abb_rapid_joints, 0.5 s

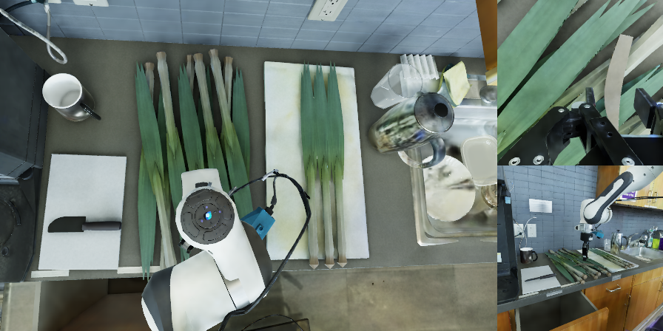R joints -11 5 26 -132 -3 135 -27, 499 128 218, 0 0 -100, -68 73 0, 44. Camera 489 141 998, 15 -16 -97, -16 -98 14
MoveAbsJ [-11.4,4.6,25.8,-132.1,-2.8,135.1,-27.4], vmax, fine, tool0;
g_MoveTo 44.3;

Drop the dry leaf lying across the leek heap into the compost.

MoveAbsJ [-11.7,4.8,26.3,-131.9,-3.1,135.2,-27.0], vmax, fine, tool0;
